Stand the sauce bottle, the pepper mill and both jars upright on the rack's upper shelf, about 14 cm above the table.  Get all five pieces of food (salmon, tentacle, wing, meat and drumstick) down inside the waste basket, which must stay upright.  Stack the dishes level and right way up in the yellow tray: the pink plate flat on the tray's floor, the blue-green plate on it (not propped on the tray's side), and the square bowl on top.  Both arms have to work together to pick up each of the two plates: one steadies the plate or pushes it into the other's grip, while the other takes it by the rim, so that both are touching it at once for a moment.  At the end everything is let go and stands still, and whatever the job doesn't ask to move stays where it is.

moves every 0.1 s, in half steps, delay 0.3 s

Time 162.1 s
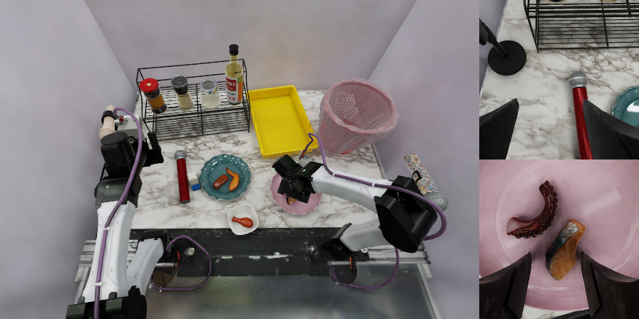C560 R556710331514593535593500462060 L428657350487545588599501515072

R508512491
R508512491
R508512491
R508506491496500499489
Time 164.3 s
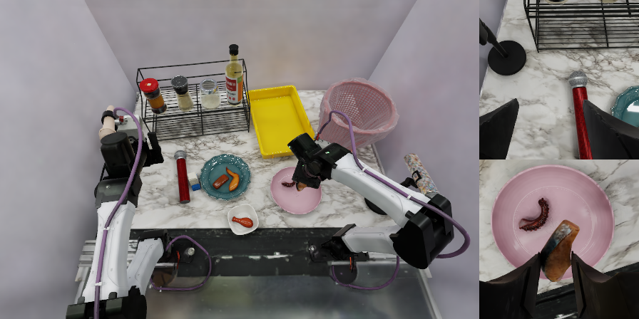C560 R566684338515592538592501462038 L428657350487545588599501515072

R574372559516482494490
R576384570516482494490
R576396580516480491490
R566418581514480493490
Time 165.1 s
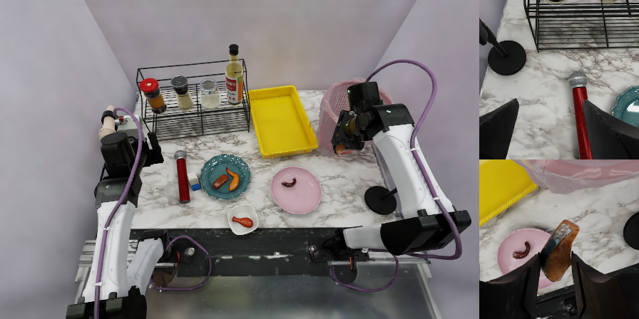C560 R591655358517586548595500467038 L428657350487545588599501515072

R533454570518488498490
R544450585521490497490
R535454574521492497490
R535456581524490497490
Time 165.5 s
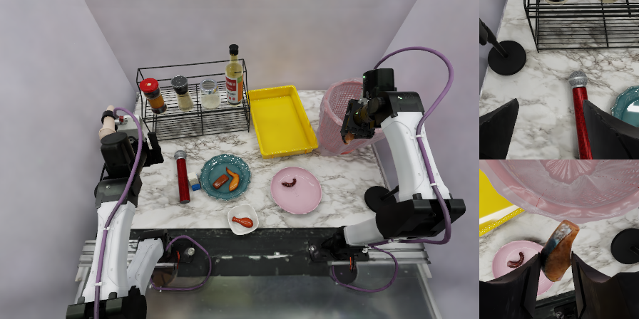C560 R596652365515585550596499472038 L428657350487545588599501515072

R534454586527490496490
R543446601529490496490
R535450588528492497490
R537458588527492496490
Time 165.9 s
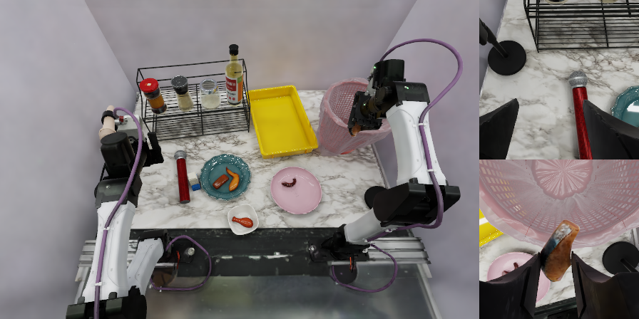C560 R603651373515585551597499474038 L428657350487545588599501515072

R537462588525490495490
R546460601527490496490
R540490594521492497490
R533520577516494498490
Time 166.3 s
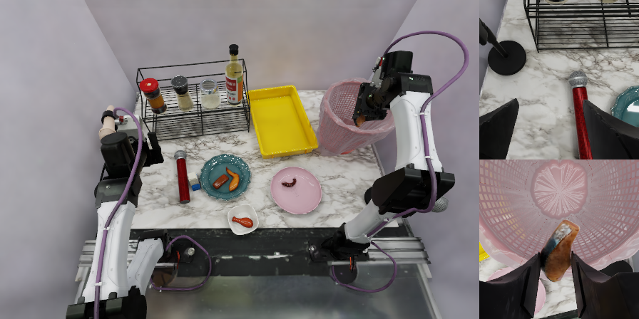C560 R609650383514583555597499476038 L428657350487545588599501515072

R517526557511492498490
R509540544507494500490
R504554537504494501490
R500554532503496502490
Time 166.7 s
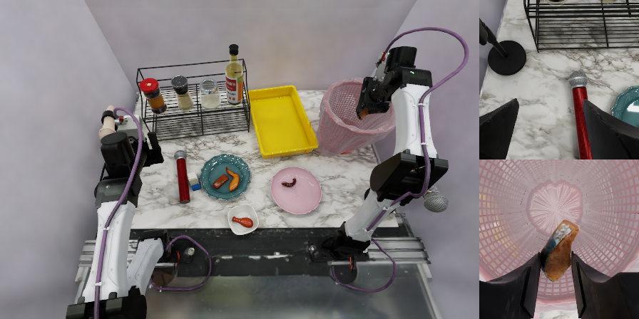C560 R616655391514582555597499477038 L428657350487545588599501515072

R500562529501496503490
R502562533502498501490
R502552533
R502560530502498501490
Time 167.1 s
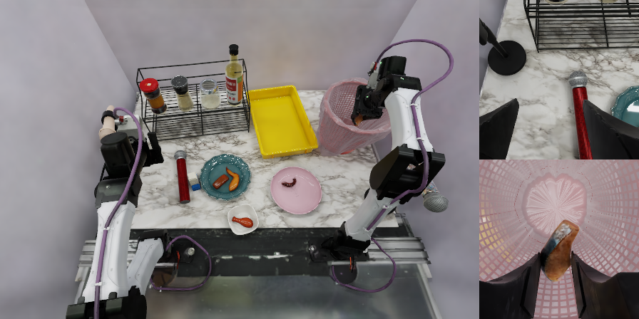C560 R615666392512586550598499479038 L428657350487545588599501515072

R503564531502498501490
R502554533503498502490
R502564530502498501490
R501568527499500502490
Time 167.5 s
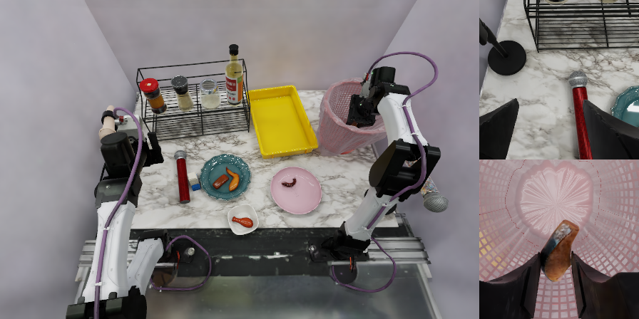C560 R615677392510589545598499479038 L428657350487545588599501515072

R503558528502500501490
R503562528502500501490
R501556527502500501490
R501550527502500501490
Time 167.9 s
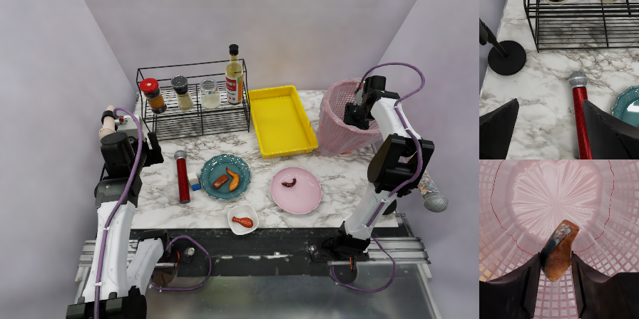C560 R615690392509592539598499480038 L428657350487545588599501515072

R501542527
R502534526504500501490
R500526524
R502518526507500500490
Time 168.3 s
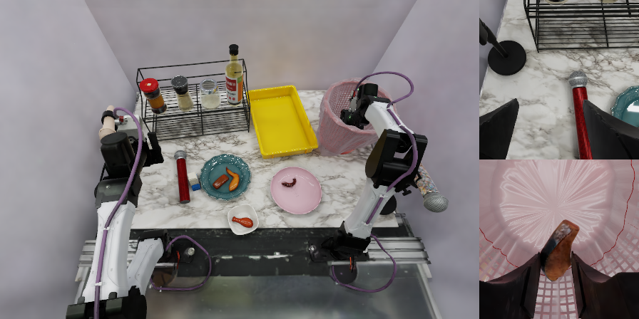C560 R615699392508594534598499480038 L428657350487545588599501515072

R500516524507500500490
R502514523504500501490
R500516522
R500516522
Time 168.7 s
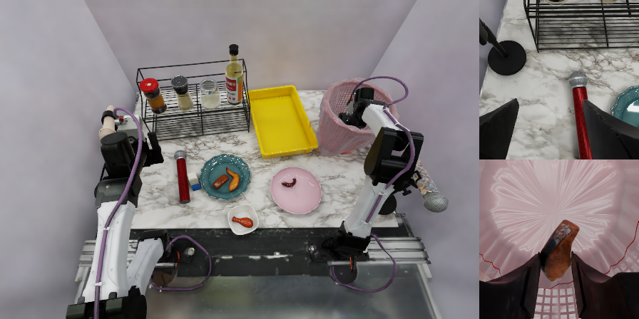C560 R615704392508594533598499480038 L428657350487545588599501515072

R500510522507500500490
R502502523507500500490
R500498522507500500490
R500498522507500500490
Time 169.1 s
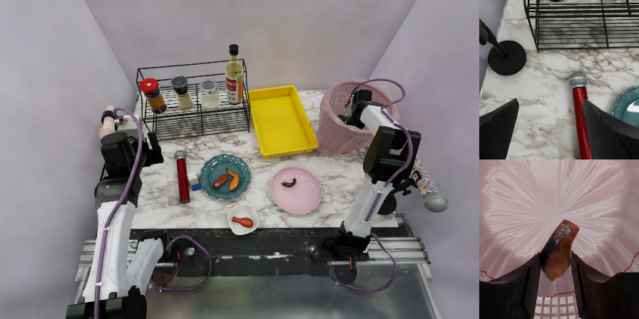C560 R615707392507595531598499480038 L428657350487545588599501515072

R500494522507500500490
R500492522508500498490
R500492522507500500490
R501490520507500500490
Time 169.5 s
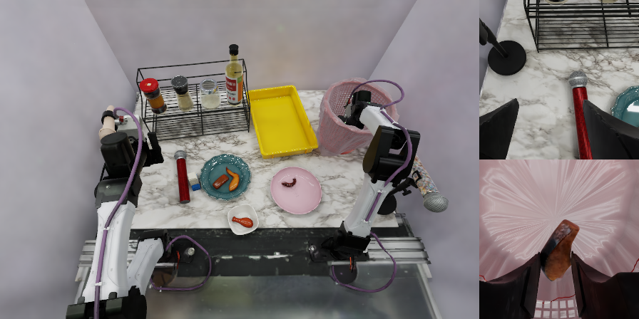C560 R615708392507595530598499480038 L428657350487545588599501515072

R503492517507500500490
R501490513507500500490
R501488510
R500490507
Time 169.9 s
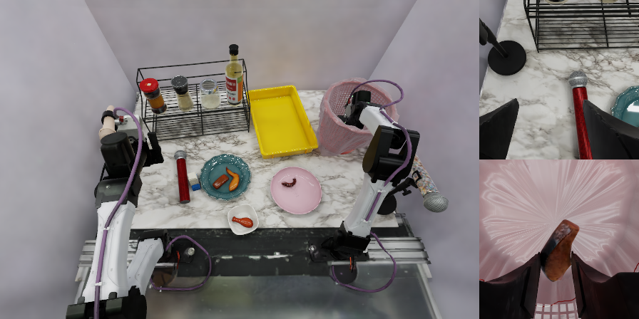C560 R615708393507595532598499480038 L428657350487545588599501515072

R501492503
R499492502
R500494500
R500494500
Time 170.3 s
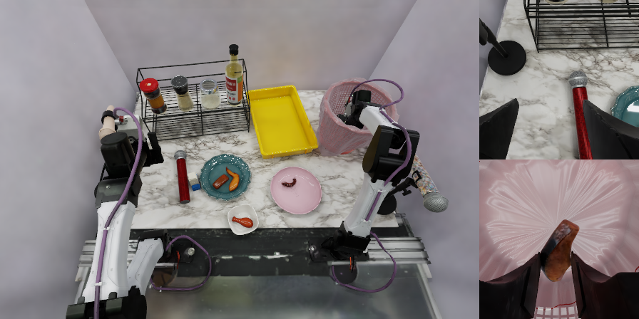C560 R615708395507594534598500480038 L428657350487545588599501515072

R500494500
R500494500
R500494500
R500494500
R500494500
R500494500
R500494500
R500496500
R500496500
R500496500
R500496500500500500514
R500496500500500500512
R501496498500500500512
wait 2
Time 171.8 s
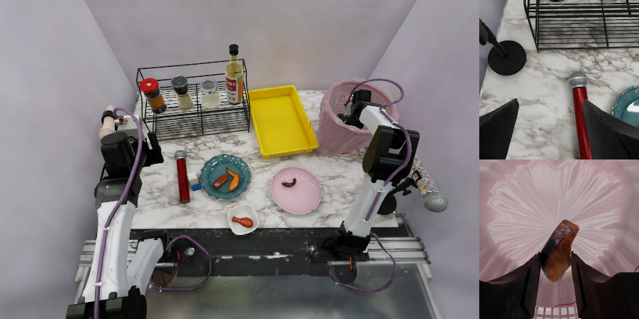C560 R615708395507594534598500480048 L428657350487545588599501515072

R498500496
hold
R499478497503500499500
R501458496506500499500
R499414497512500496500
R498380499518500495500
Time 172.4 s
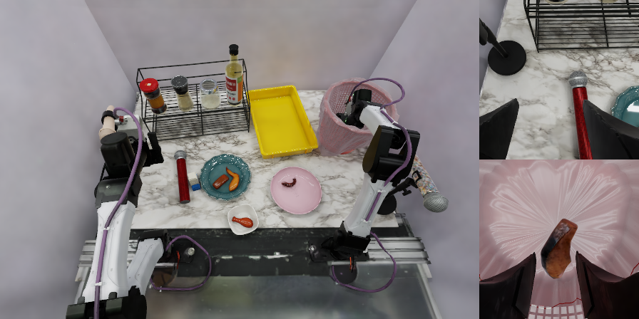C560 R615707395507594535598500480049 L428657350487545588599501515072

R500356500522500496500
R502346501525500495500
R502350497523500494500
R499360494521500495500
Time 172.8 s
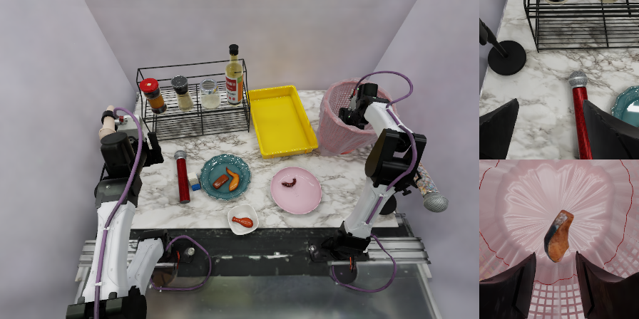C560 R616691396509590543598500480049 L428657350487545588599501515072

R499368494518500495500
R500370493517500497500
R491380482515492496491
R479386467512484493491
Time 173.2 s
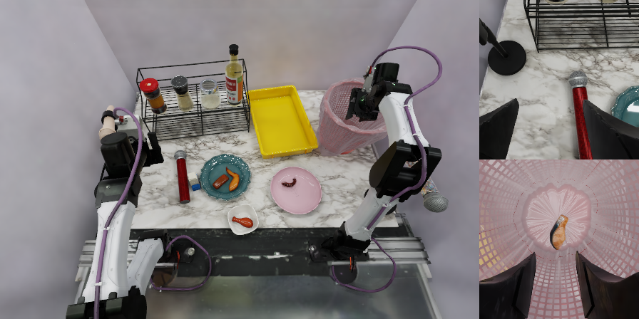C560 R616665397512581558598500480049 L428657350487545588599501515072

R459434446502468494492
R448474434494456491500
R438514427487446491500
R431544427480442491500
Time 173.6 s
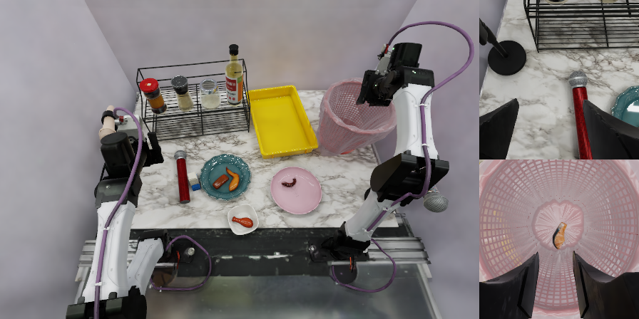C560 R614644394512574567599499484041 L428657350487545588599501515072

R425556433478438490500
R425558435480438491500
R427558437480436491500
R428554435482438491500
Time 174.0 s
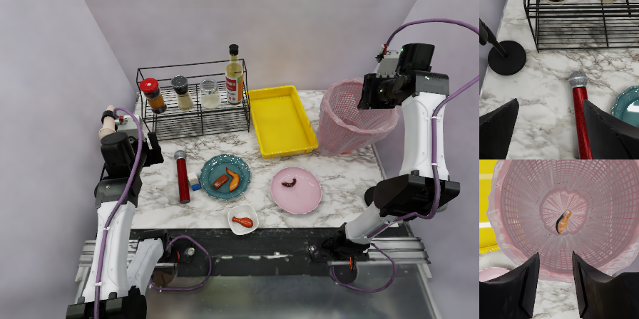C560 R606641382500575566600495507040 L428657350487545588599501515072

R429558438482436491500
R426566438482436491500
R426574441480436491500
R427580444480438491500
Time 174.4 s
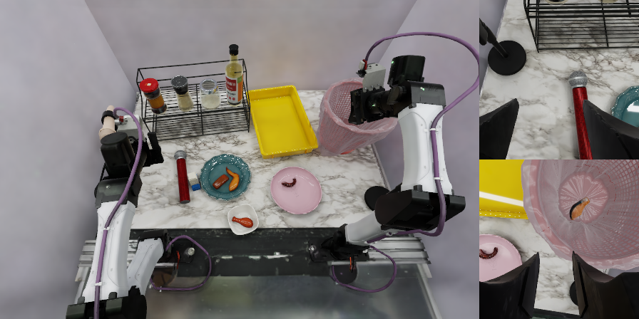C560 R596644371486579560594491533040 L428657350487545588599501515072

R429584448480438491500
R431588449481440492500
R450572464484454494500
R450574467484456494500
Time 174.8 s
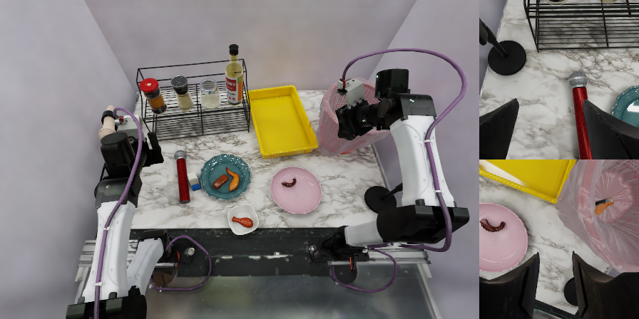C560 R586651362475583550580489559040 L428657350487545588599501515072

R448578470484454494500
R451574472486460496500
R447582474486458496500
R448582477489456495500
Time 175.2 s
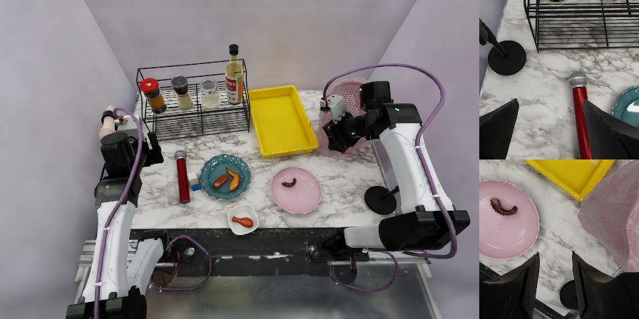C560 R580658355469586540566490575040 L428657350487545588599501515072

R452576482491460496500
R447584482489458498500
R449586483491458496500
R451584484489462498500
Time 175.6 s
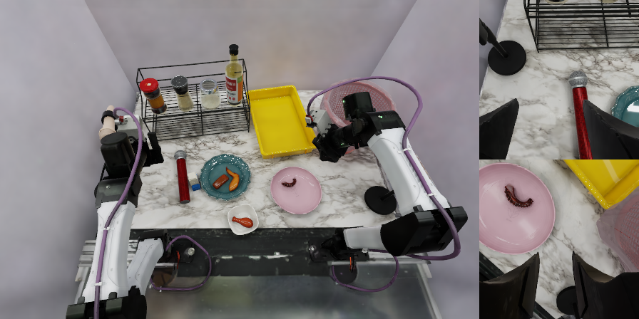C560 R573667350465589528550492586040 L428657350487545588599501515072

R447590479488458497500
R446594480488456497500
R450594481486460496500
R451596479484462494500
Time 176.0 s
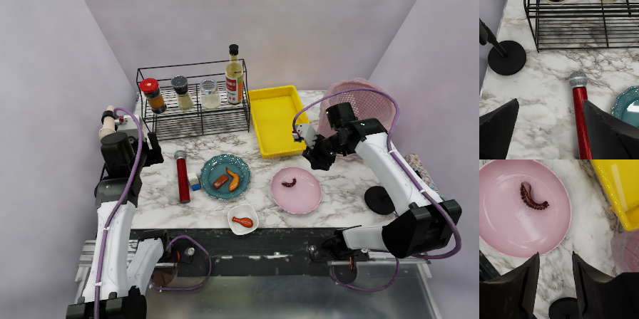C560 R567675347463591521534493594040 L428657350487545588599501515072

R457588481486466496500
R462582482488468497500
R467576480486472496500
R475566483488478497500
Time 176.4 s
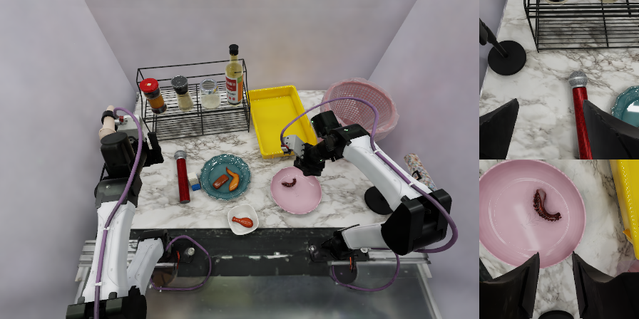C560 R561684344463592512517494598040 L428657350487545588599501515072

R478560483487482498500
R482558481487484498500
R483558479485484497500
R481558478485484497500
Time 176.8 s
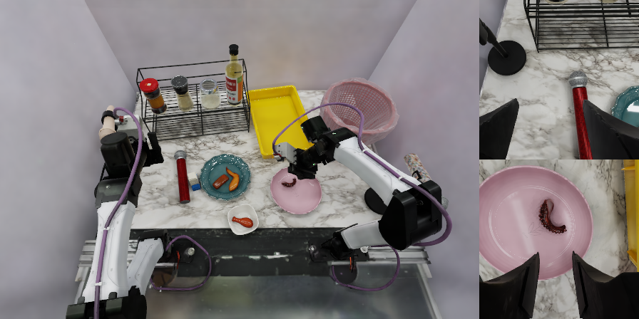C560 R557689343463593508507495600040 L428657350487545588599501515072

R482558476483484496500
R483558474483486496500
R485556476485486497500
R490552476485490497500
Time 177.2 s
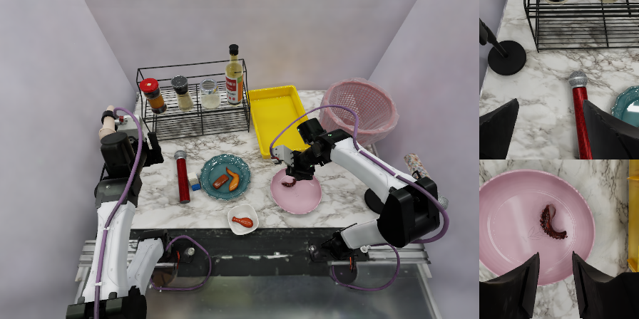C560 R555691343463593506503495600040 L428657350487545588599501515072

R493546478485492497500
R495542479485492497500
R495542479485494497500
R495542479485494497500
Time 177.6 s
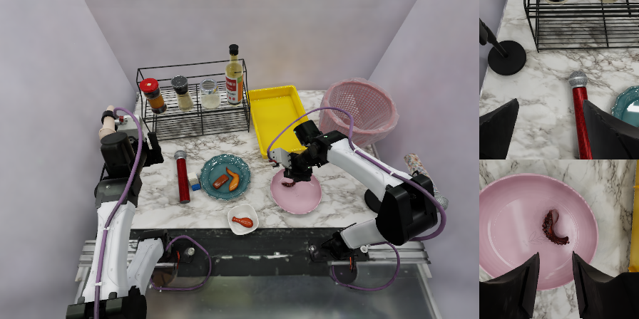C560 R554693342464593504500495600040 L428657350487545588599501515072

R496538481487494498500
R497522486491496499500
R497506493
hold
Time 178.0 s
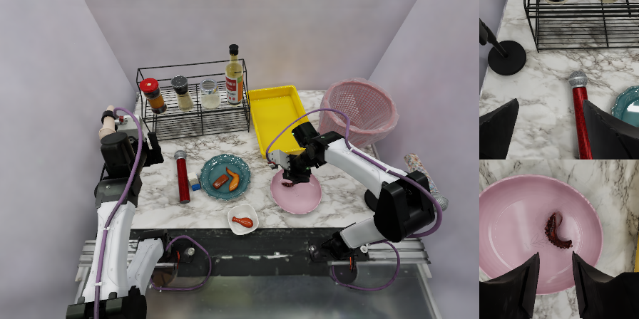C560 R554697340465594499498501600040 L428657350487545588599501515072

hold
hold
hold
hold
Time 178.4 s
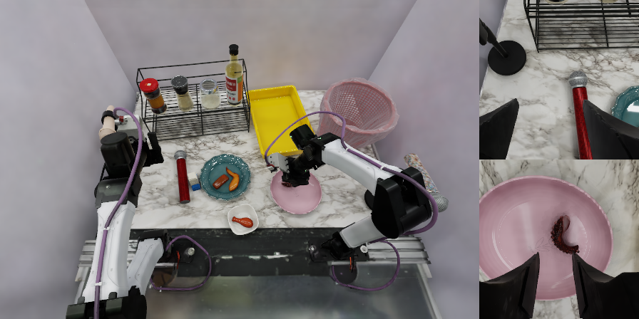C560 R553698340465594497496502600040 L428657350487545588599501515072

R497510501
R493522503
R491536503
R493544503
R495544504
R497536505
R496528507
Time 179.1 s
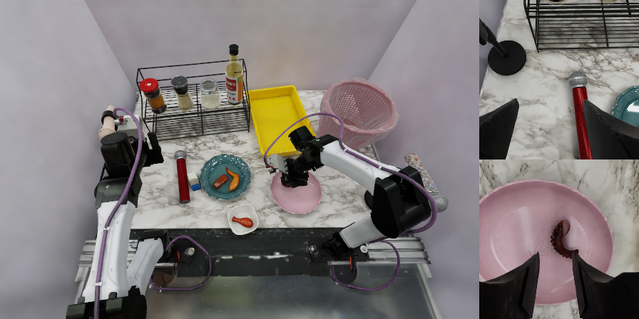C560 R552702339465593497495502600040 L428657350487545588599501515072

R496524507
R498526503
R499526502
R502526501
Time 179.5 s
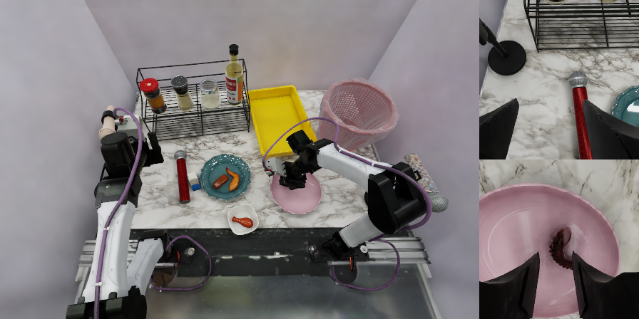C560 R552706340464593497495501600040 L428657350487545588599501515072

R502522501
R502516501
R502510501
R502508501
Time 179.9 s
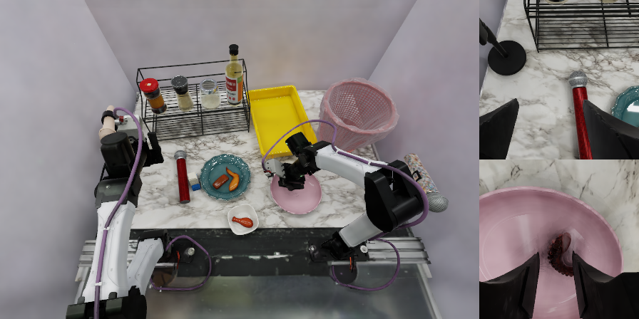C560 R552709340464593497494501600040 L428657350487545588599501515072

R503508499
R503508499
R504506498
R503502499
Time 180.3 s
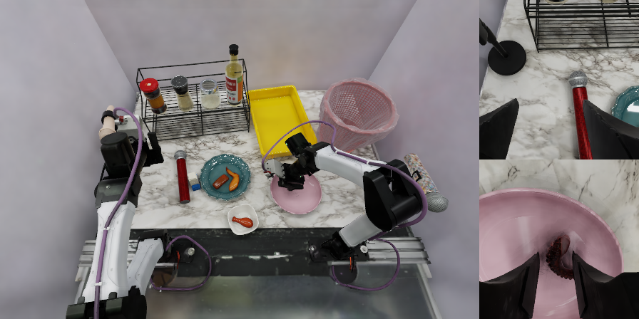C560 R551710340464593497495501600040 L428657350487545588599501515072

hold
hold
R503500499500500500460
R503500499500500500460
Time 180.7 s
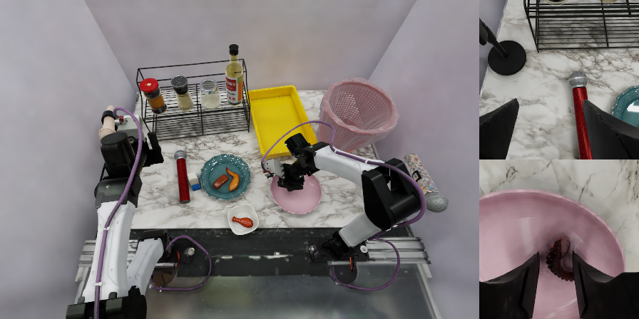C560 R551710340464593497496502600040 L428657350487545588599501515072

R503500499500500500472
R503500499500500500481
R504500498500500500481
R504500498500500500481
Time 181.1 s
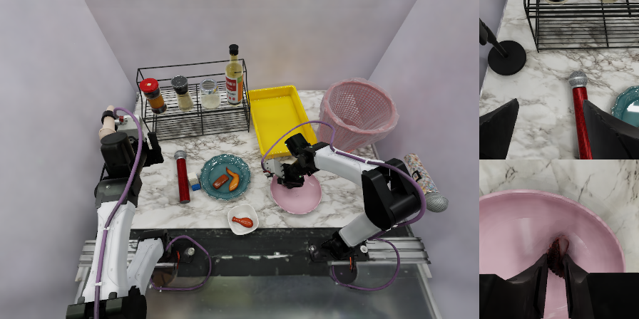C560 R551710340464593497496501600019 L428657350487545588599501515072

R501478498
R502458497
R508416503500506500490
R511372512503512502490
R520354538509526508490
R536360546512538511490
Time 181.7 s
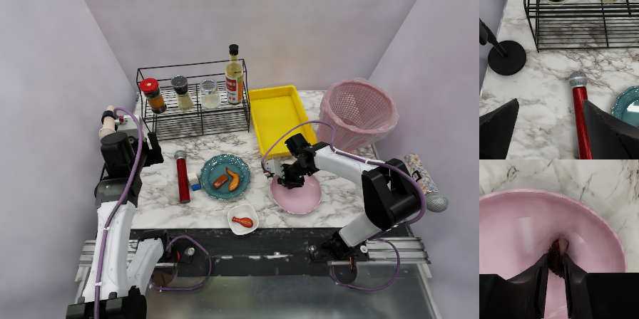C560 R552709338465594495496504600019 L428657350487545588599501515072

R553386540507548512490
R554402534501552513490
R549404535504552515490
R543398543508552517490
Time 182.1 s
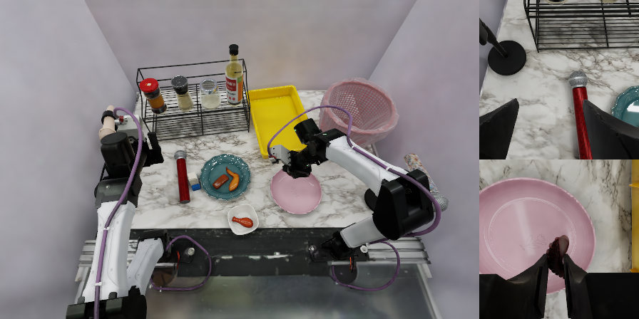C560 R557691346462592506511498599019 L428657350487545588599501515072

R540394544512552518490
R541392547512552518490
R542392545512552518490
R544392546512552518490
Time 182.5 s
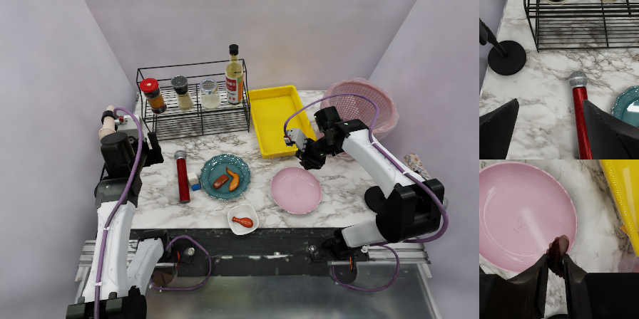C560 R566681351461591517538499593019 L428657350487545588599501515072

R544394546512552518490
R544396546511552519490
R544400546511554519490
R545404547509554518490
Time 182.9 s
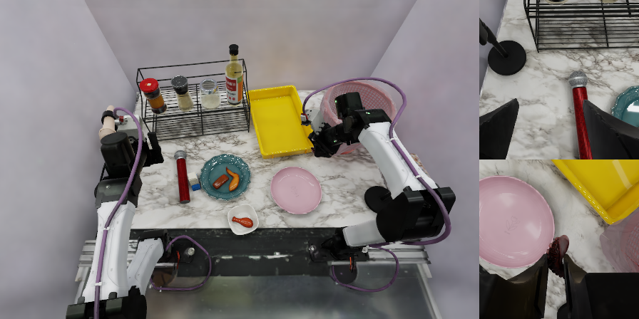C560 R574669358463587531561497579019 L428657350487545588599501515072

R545408547508554517490
R549408550508554517490
R551410549509554516490
R557410548510556514490
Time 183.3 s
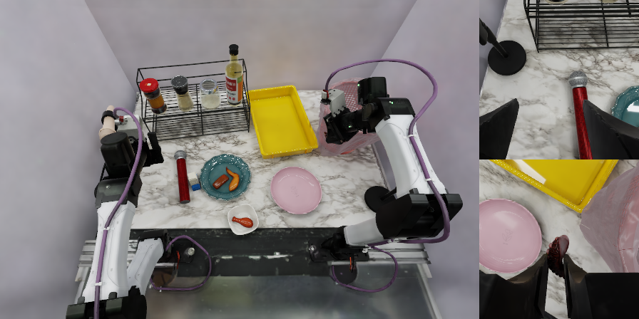C560 R582656365466583545579500561019 L428657350487545588599501515072

R558420551508558513490
R559428556509558511490
R560444565509560511490
R561456570509560511490
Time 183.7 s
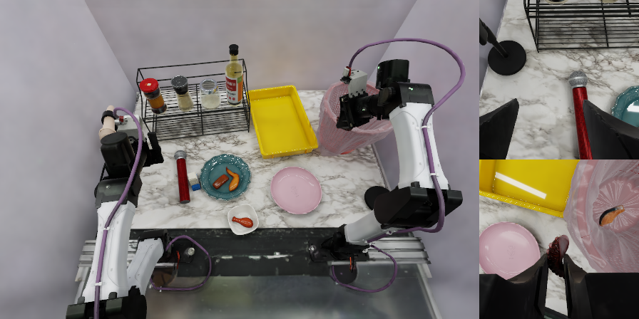C560 R589645373473579555592505539019 L428657350487545588599501515072

R563468578509560511490
R563474586513560509490
R548474568514546504490
R549478574517546504490
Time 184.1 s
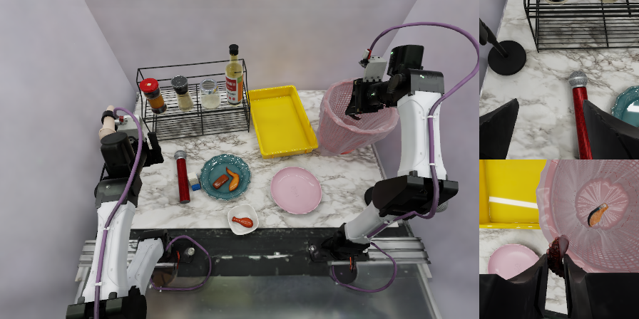C560 R596642382483578560598511514019 L428657350487545588599501515072

R551474582521548504490
R549468578523542501490
R549492578521540502490
R545510573517538504490
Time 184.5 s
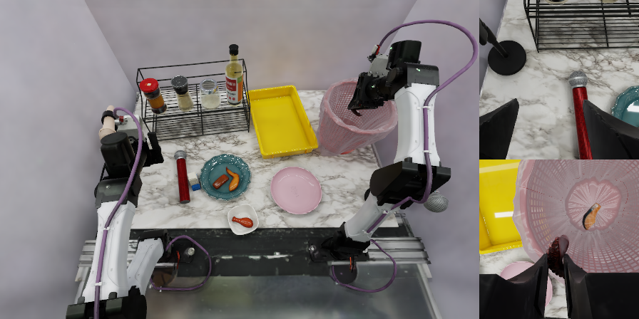C560 R601645389492579561599515493019 L428657350487545588599501515072

R541512568517534504490
R533538556509528504490
R524558543505520503490
R518558534505514503490
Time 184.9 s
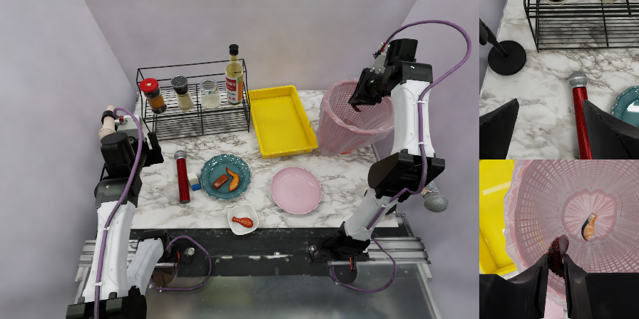C560 R605648397499577564596519479019 L428657350487545588599501515072

R517558533505510503490
R517552533508508503490
R515544534509508501490
R510554531507506504490
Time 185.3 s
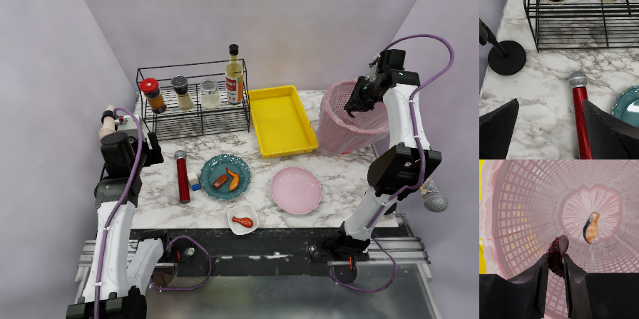C560 R606662399499581558593522471019 L428657350487545588599501515072

R508558532506504506490
R508552532506504506490
R508562532506504506490
R505566532504502508490
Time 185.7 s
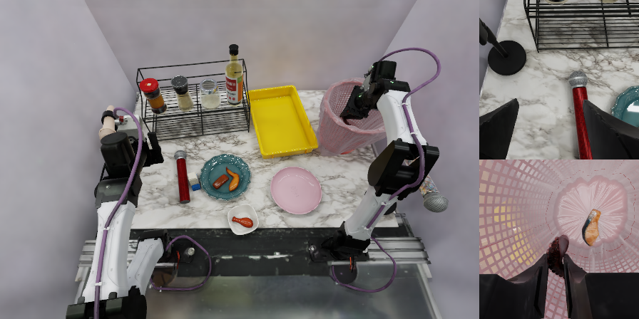C560 R607672399498584555592523468019 L428657350487545588599501515072

R504558529506502506490
R503556531506502506490
R505550532506502506490
R504544529507502504490
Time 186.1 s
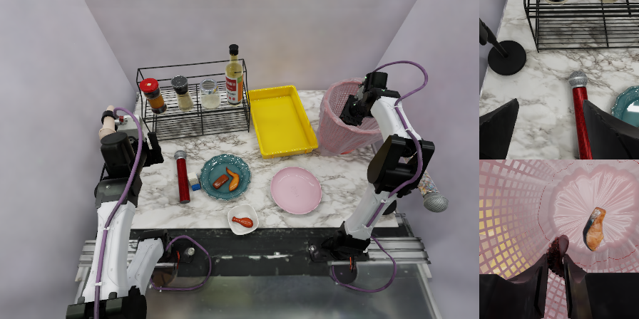C560 R606685399495586550591525466019 L428657350487545588599501515072

R506538531507502504490
R507532526507502504490
R507522526508502503490
R507516526508502503490
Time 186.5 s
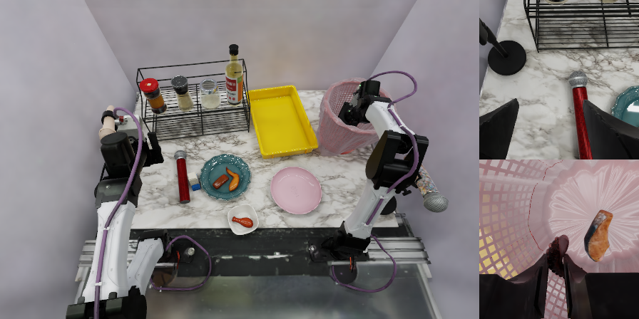C560 R605695399492588547590527465019 L428657350487545588599501515072

R506512523507502500490
R506510523507502500490
R507510522507502500490
R505512521506502502490
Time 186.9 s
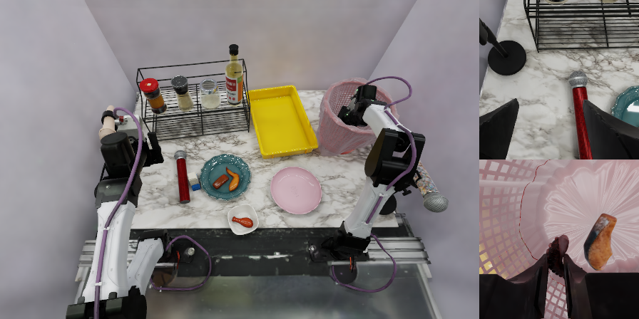C560 R605699400490588546589529465019 L428657350487545588599501515072

R505510521506502502490
R507506519506502502490
R508500520507502500490
R508494520508502498490
